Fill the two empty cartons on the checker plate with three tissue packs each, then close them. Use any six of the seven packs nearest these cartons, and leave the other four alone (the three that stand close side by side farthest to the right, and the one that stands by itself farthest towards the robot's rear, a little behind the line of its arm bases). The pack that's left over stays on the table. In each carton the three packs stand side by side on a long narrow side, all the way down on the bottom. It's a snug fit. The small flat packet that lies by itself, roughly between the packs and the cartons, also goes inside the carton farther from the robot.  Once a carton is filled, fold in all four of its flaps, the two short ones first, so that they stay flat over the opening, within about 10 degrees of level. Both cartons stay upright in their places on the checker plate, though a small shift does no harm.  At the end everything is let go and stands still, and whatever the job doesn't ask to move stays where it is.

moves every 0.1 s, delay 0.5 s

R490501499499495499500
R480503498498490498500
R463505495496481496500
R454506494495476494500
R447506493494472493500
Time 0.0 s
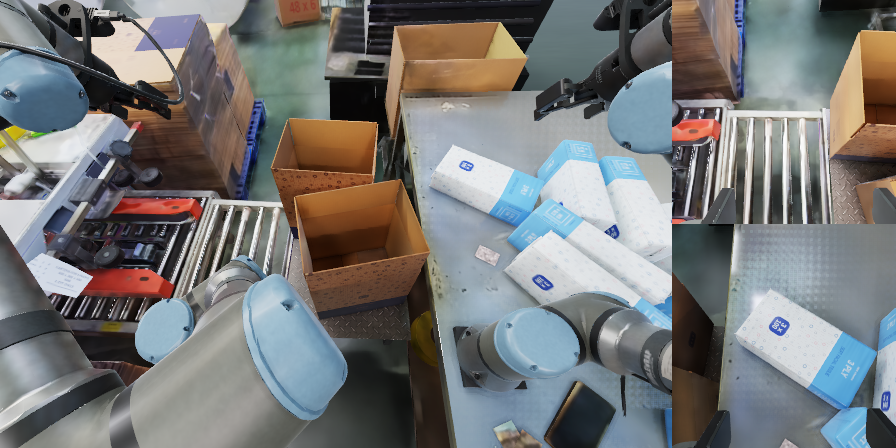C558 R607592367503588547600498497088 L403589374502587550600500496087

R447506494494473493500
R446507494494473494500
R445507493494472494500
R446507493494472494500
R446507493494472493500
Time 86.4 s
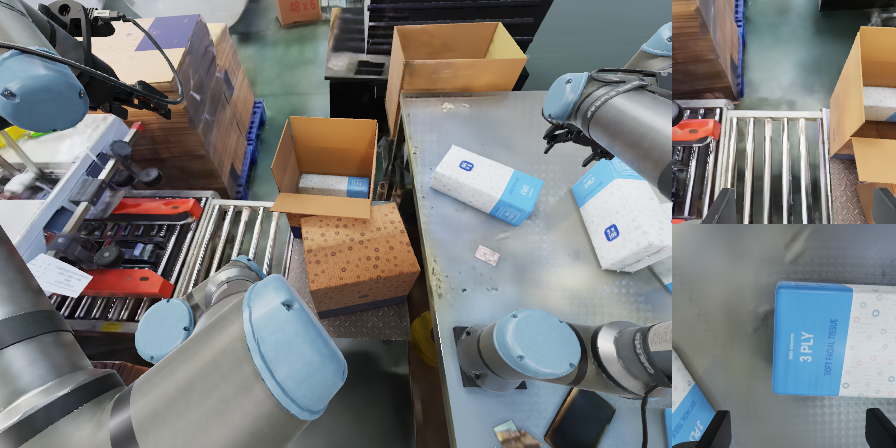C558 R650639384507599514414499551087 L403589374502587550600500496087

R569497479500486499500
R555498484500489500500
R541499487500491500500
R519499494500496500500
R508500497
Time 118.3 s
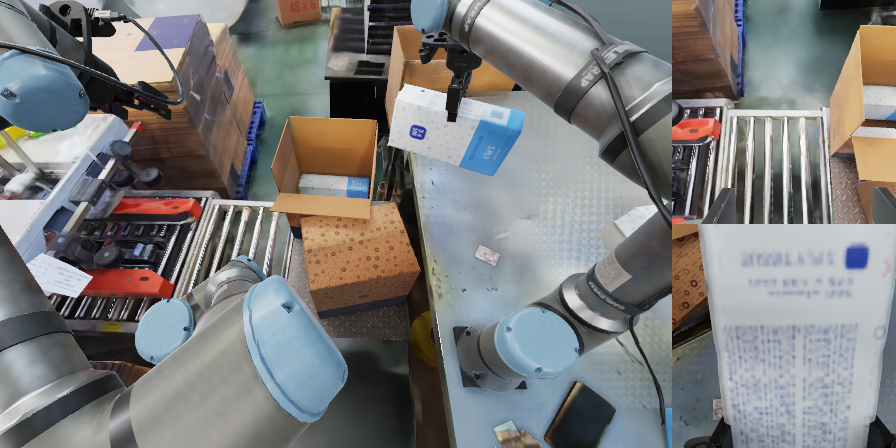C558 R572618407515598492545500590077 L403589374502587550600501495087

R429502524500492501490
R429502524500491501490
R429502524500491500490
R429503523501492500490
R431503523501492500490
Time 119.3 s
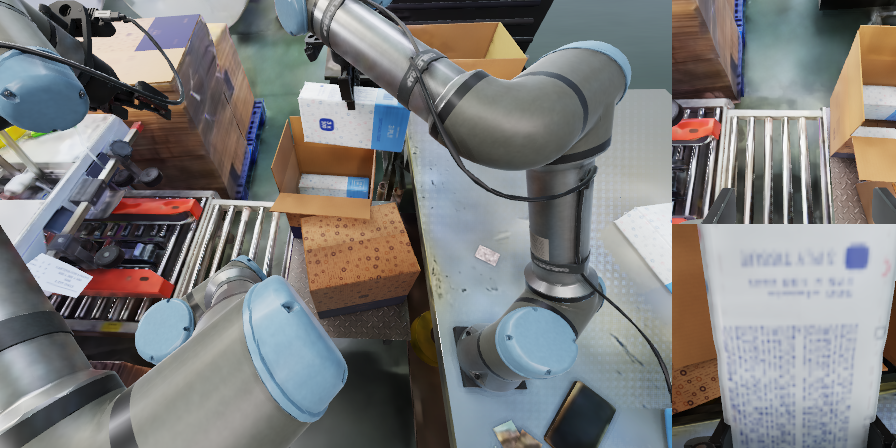C558 R504622430517598497519500598077 L403589374502587550600501495087

hold
R500498501
R500498501
R500498501
hold
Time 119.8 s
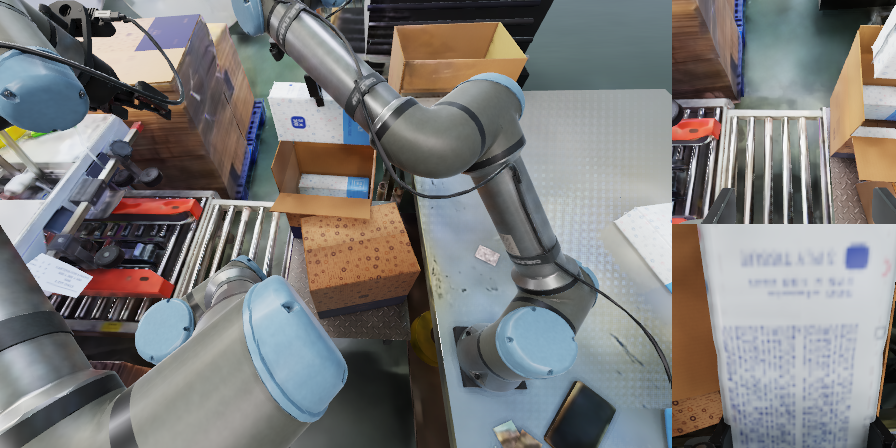C558 R489623435518598497513500599077 L403589374502587550600501495087

hold
R500513500
R500527500
R501551499
R500561500
R501572499
R500572500
R500573499
R500574500
R501577499
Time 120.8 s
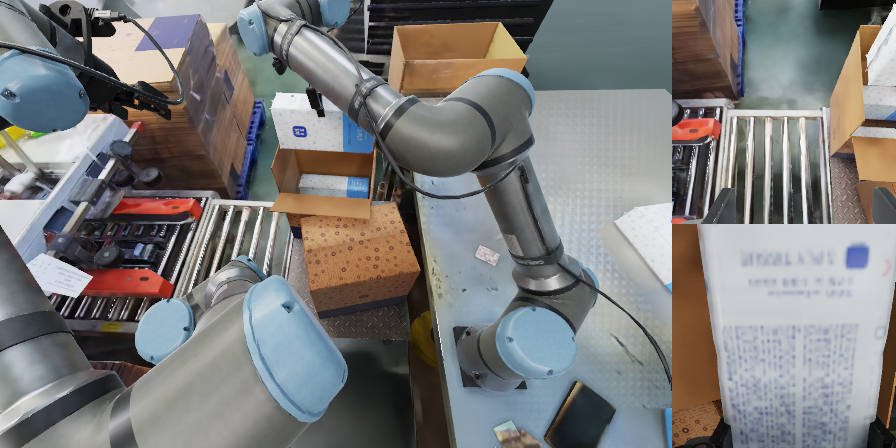C558 R489638435518598497512500599077 L403589374502587550600501495087

R500577499
R500573499
R500570499
R501553499
R501541499
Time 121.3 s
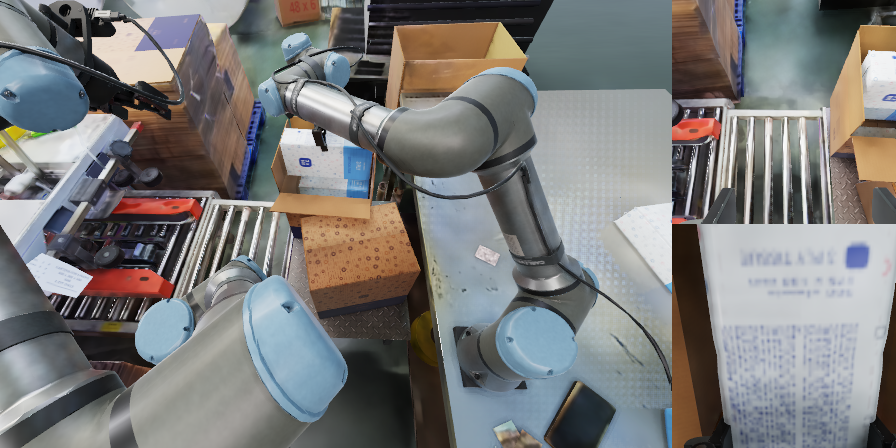C558 R489672435517598498512500599077 L403589374502587550600501495087

R500528499
R500527499
R500532499
R501538499
R501549499
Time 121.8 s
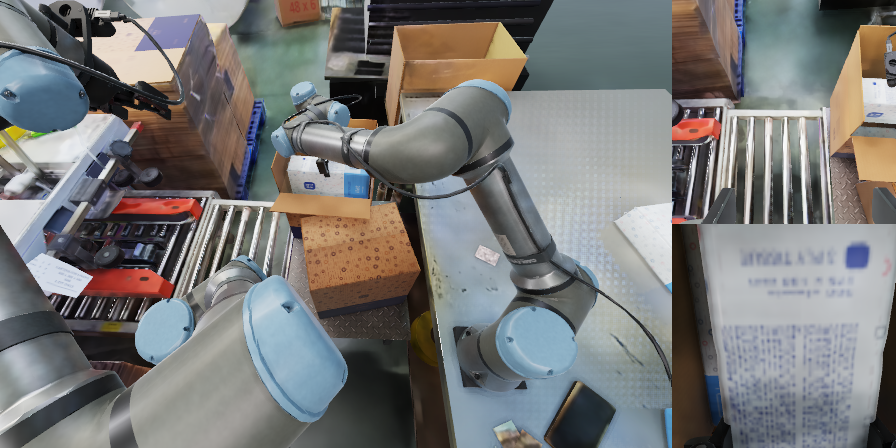C558 R489699435517598498512500599077 L403589374502587550600501495087

R502556499
R501557499
R501555499
R501544499
R501536499
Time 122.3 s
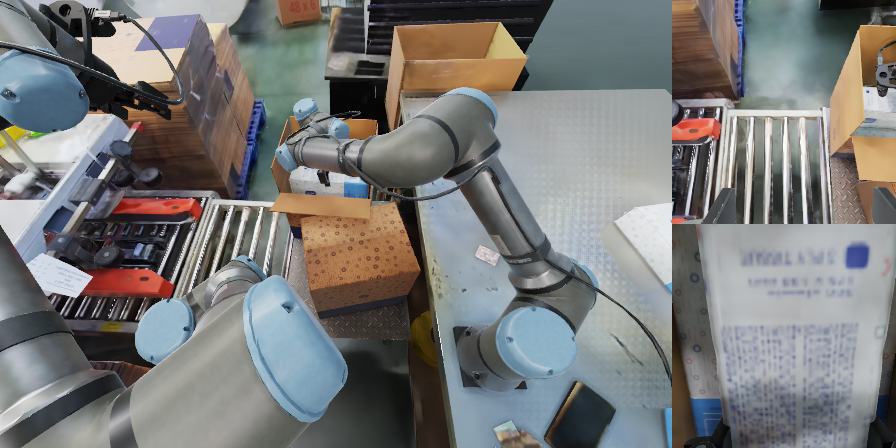C558 R488712435517598498512500599077 L403589374502587550600501495087

R500518500
R499509500
hold
hold
hold
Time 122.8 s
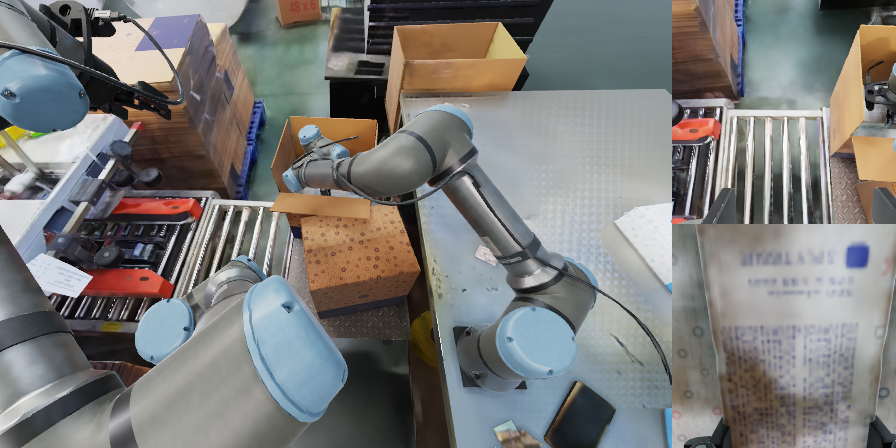C558 R489736435518598498512500599077 L403589374502587550600501495087

R500500500500500500514
R500500500500500500510
R500500500500500500510
R500500500500500500505
R500487500
R500475500
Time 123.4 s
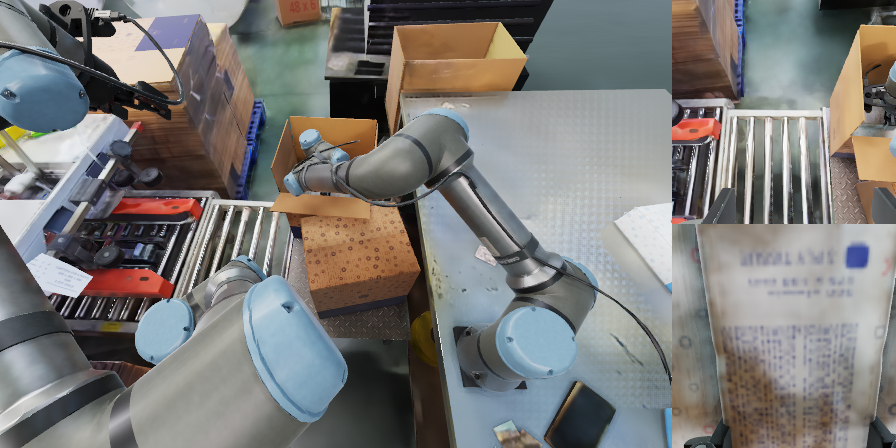C558 R489738435517598498512500599077 L403589374502587550600501495087

R500456500
R501449499
R501436499
R502430499500500501500
R503424500
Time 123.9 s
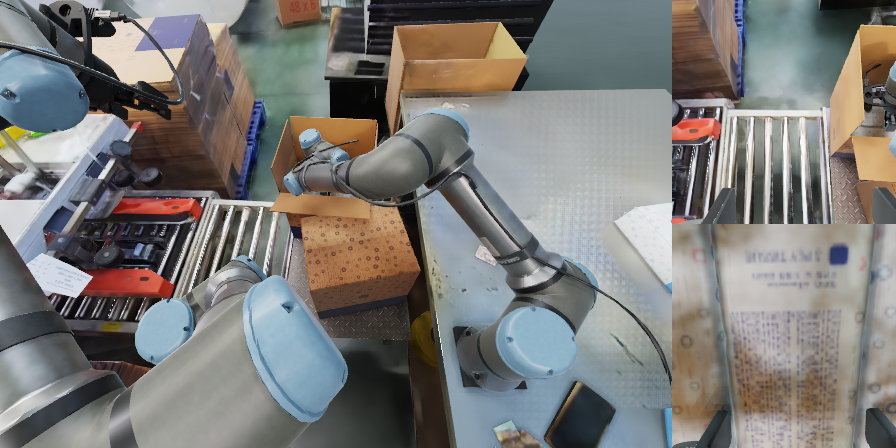C558 R488734435517598498512500599087 L403589374502587550600501495087

R504423500501500503500
R505423500501500503500
R506423499501500504500
R507424499500500503500
R507423500500500503500
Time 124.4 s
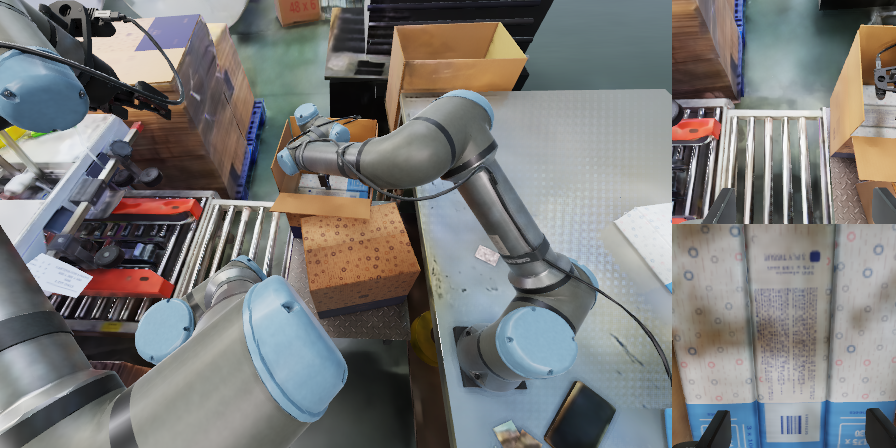C558 R489707435517599498512500599087 L403589374502587550600501495087

R506425500500500503500
R506427500500500503500
R505442499500500503500
R504456499
R503478499
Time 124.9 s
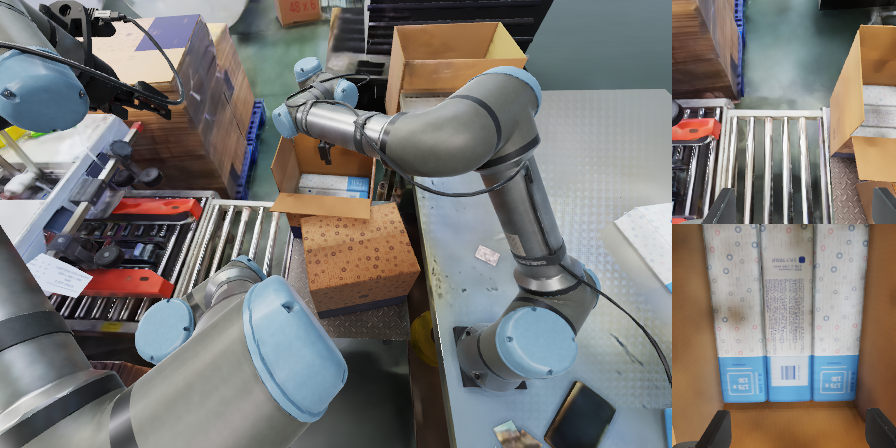C558 R491672435512599498512500599087 L403589374502587550600501495087

R501489500
R501498500
hold
hold
hold
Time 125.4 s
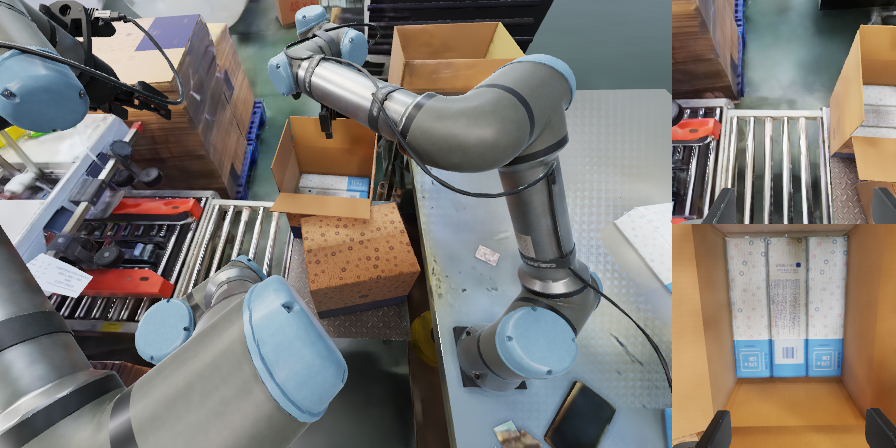C558 R493649435509600498512500599087 L403589374502587550600501495087

R512500491501501501500
R523500482501503501500
R541500468501505501500
R550500461500507501500
R559500455500508502495
R559499455501508502495
R559500454501508501493
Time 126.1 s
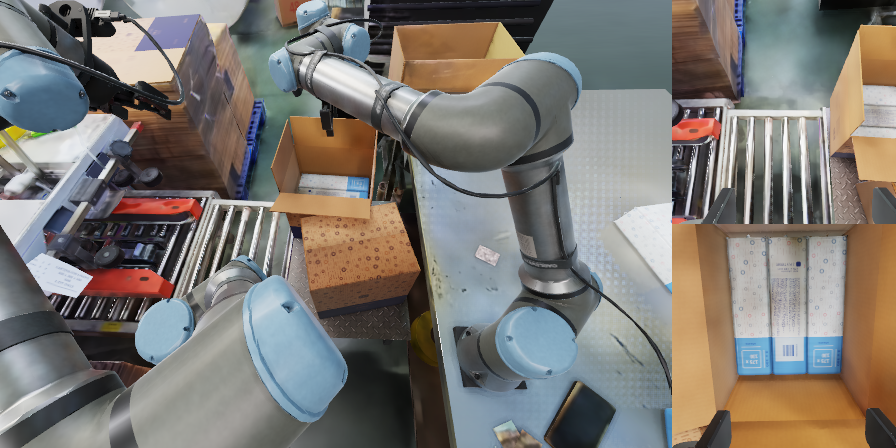C558 R497648432508600499514500599087 L403589374502587550600501495087

R559500454501507501500
R559501455500508501500
R559500454500508502500
R559501454500508502495
R559501454501507502495
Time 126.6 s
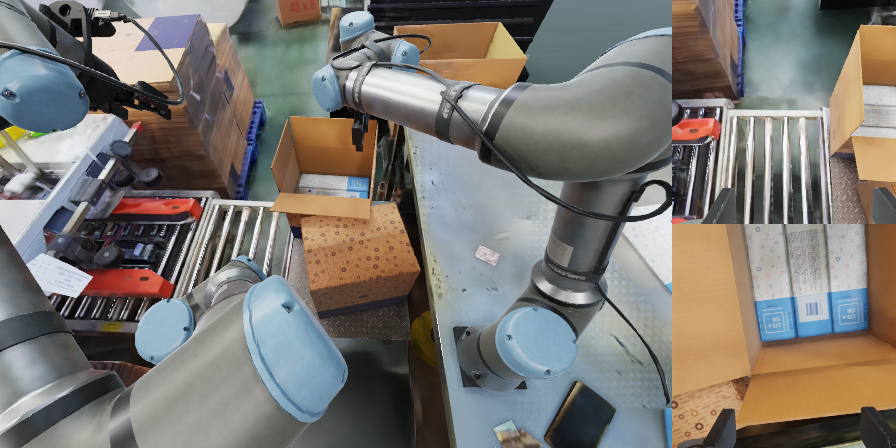C558 R522648412506600499525499597082 L403589374502587550600501495087

R559501454501507501494
R559501454501508501500
R559501454500508501500
R559501454500508502500
R558505454500507501495
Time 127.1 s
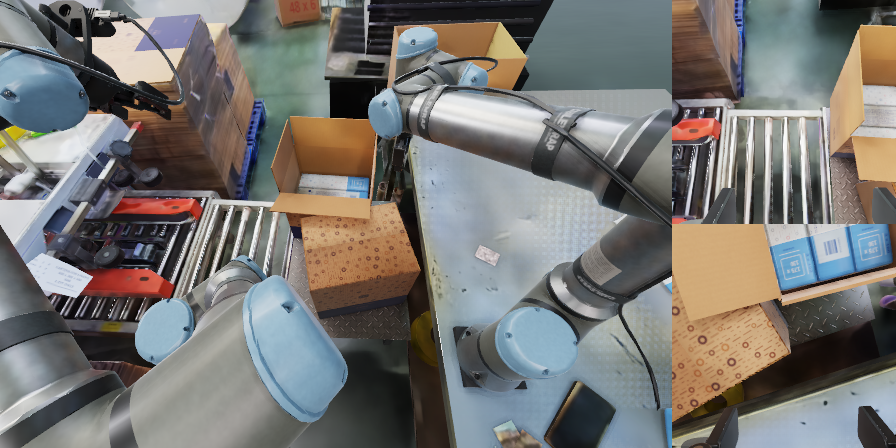C558 R549648391503600499536500593075 L403589374502587550600501495087

R559509454501507501495
R557520456501507501494
R556526457501506501500
R549539461500505501500
R546545464500504501500
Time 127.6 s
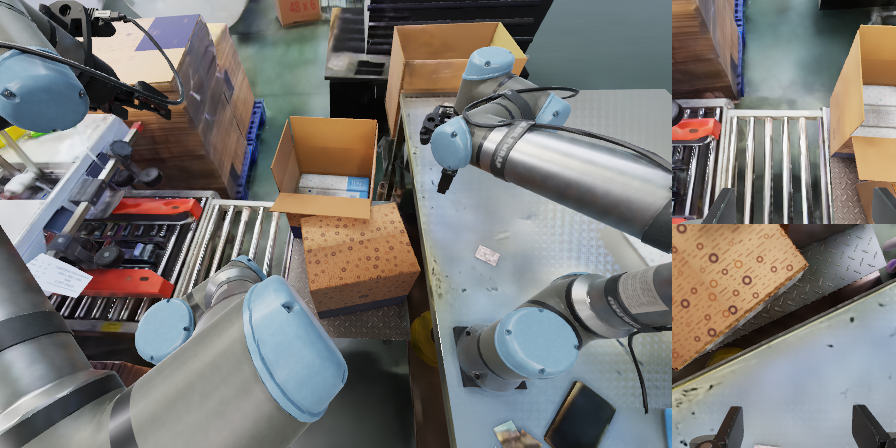C558 R576649370501600499547500588073 L403589374502587550600501495087

R539556470
R535560473
R526563479
R522562482
R512551490
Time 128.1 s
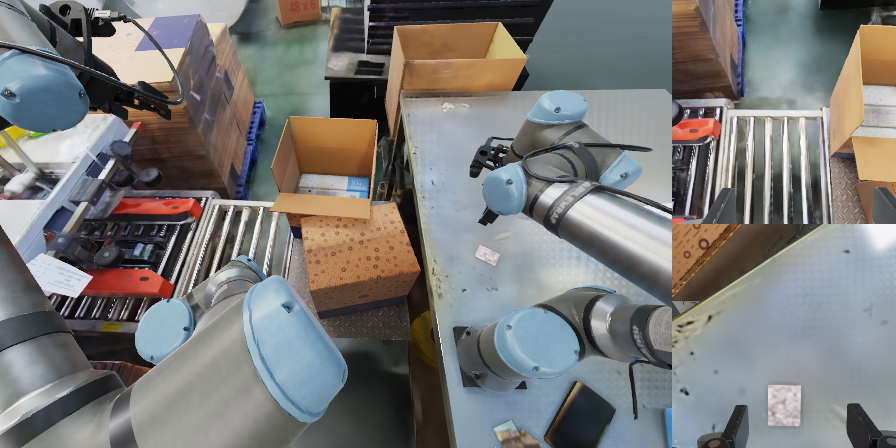C558 R600662351500600500555500583067 L403589374502587550600501495087

R507540494
R501520499
R501509498
hold
hold
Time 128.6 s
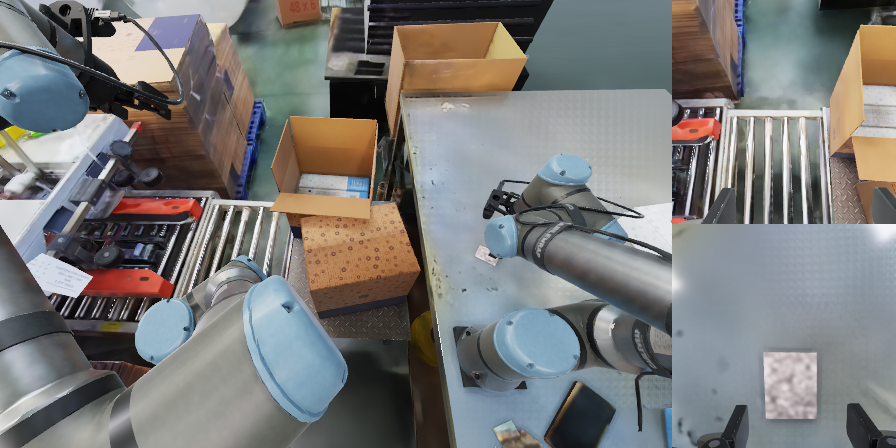C558 R612689342499600500556500583067 L403589374502587550600501495087

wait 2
R496502502
R491503505
R491506505
R495507503
R499505501
hold
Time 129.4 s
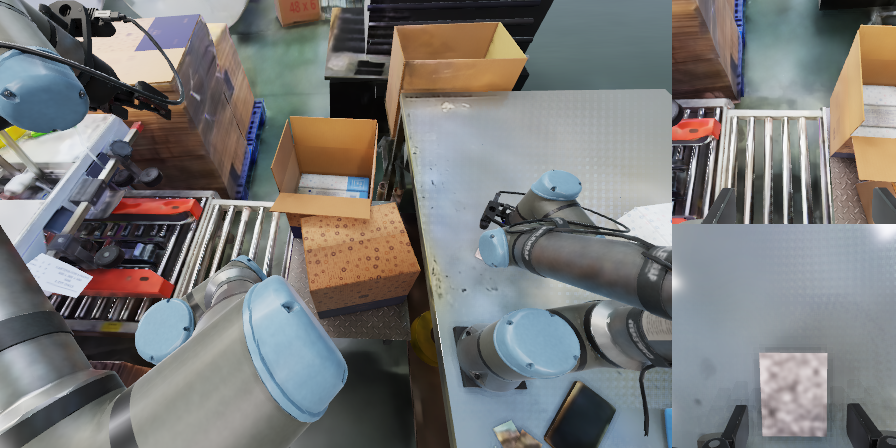C558 R612694342499600500556500583067 L403589374502587550600501495087

hold
hold
R500499500500499500490
R500498500500499500490
R500498500500500500486
